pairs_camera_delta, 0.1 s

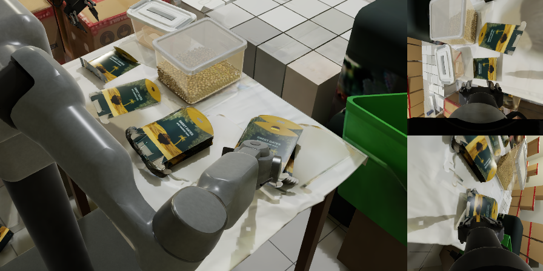R 158 74 1256, 18 6 98, 18 -98 2, 18. L -389 -383 1584, 26 45 85, -65 74 -19, 59. Camera 1033, 0 -70 -71

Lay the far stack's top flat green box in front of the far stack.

R: position x=-5 y=+20 z=-22 rotation rx=-2.2 ry=-2.5 rz=-1.1 grip=+3 | L: position x=+0 y=+0 z=+0 rotation rx=+0.1 ry=+0.1 rz=+0.0 grip=+1
